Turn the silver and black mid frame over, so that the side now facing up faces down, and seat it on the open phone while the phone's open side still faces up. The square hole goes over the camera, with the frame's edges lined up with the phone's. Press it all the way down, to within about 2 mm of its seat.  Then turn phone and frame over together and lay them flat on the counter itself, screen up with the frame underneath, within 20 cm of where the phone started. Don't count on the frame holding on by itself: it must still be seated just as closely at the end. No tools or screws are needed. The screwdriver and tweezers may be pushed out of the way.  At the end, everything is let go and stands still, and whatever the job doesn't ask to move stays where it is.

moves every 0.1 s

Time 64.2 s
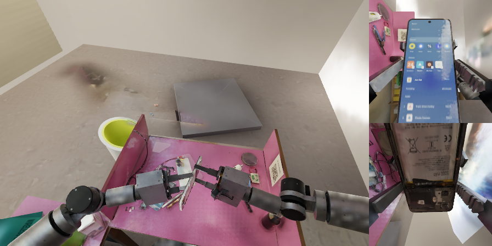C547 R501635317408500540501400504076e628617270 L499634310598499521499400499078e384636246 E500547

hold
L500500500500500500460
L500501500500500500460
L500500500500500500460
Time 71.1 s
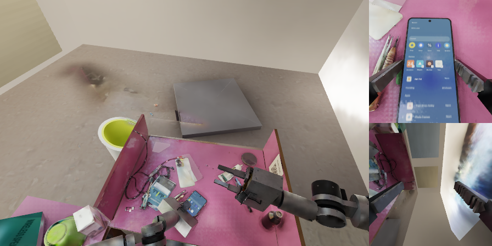C547 R518624310409500540502400503078e645609262 L498708311539581543574500433076e416633246 E500547

L500503500
L500503500499500500490
L500504500
L500502500
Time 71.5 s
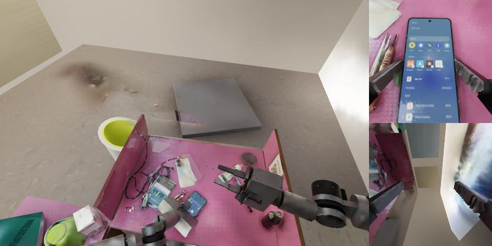C547 R518624310409500540502400503078e645609262 L498709311539582542574500433076e416633247 E500547

L500501500
L500502500
L500503500
L500502500e502500495
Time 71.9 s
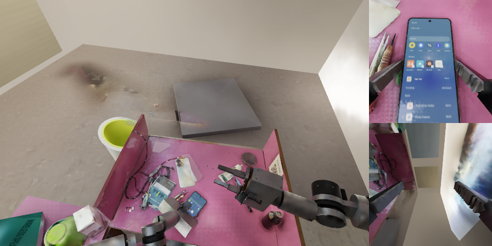C547 R518624310409500540502400503078e645609262 L499710311539582542574500433076e416633247 E500547

L500502500e502501495
L500502500
L500500500
hold
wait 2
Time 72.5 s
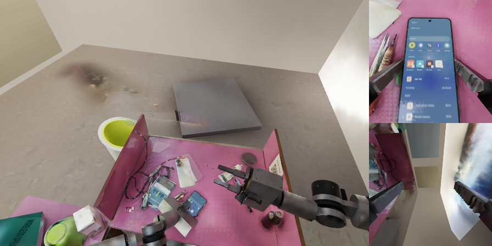C547 R518624310409500540502400503078e645609262 L498710312539582543574500433076e417632246 E500547

L499500500500500500514
hold
L497495497
L495490494
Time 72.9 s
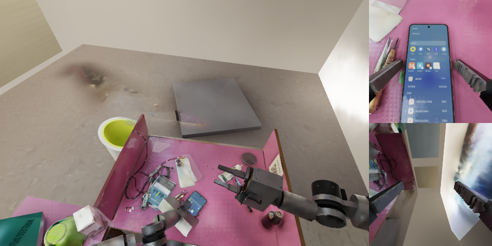C547 R518624310409500540502400503078e645609262 L499707311540581543574499433079e416633245 E500547

L489477487
L483466481
L481461478
L480460477e490505467
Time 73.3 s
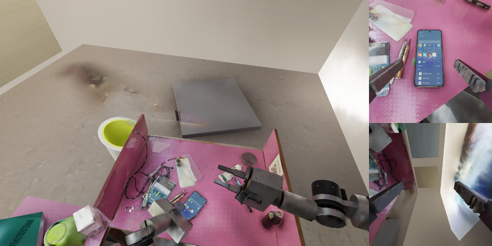C547 R518624310409500540502400503078e645609262 L492692303540581543574500433078e409636237 E500547

L488478487e498502477
L497498495
hold
hold
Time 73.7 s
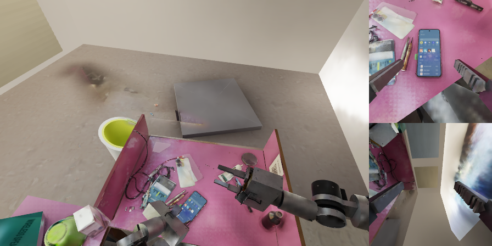C547 R518624310409500540502400503078e645609262 L490689301540581543574499433078e409636231 E500547

hold
hold
hold
hold
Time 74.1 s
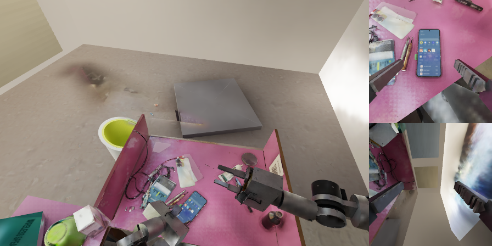C547 R518624310409500540502400503078e645609262 L490689301540581543574499433078e409636231 E500547

hold
hold
hold
hold
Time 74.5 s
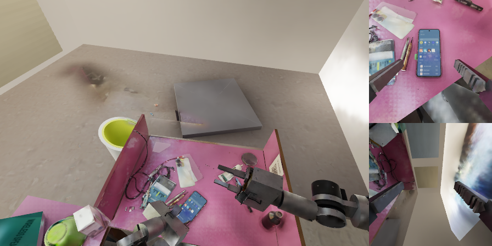C547 R518624310409500540502400503078e645609262 L490689301540581543574499433078e409636231 E500547

hold
hold
hold
hold
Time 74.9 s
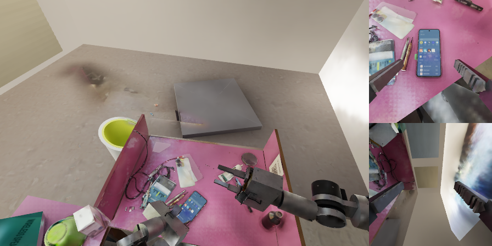C547 R518624310409500540502400503078e645609262 L490689301540581543574499433078e409636231 E500547

done
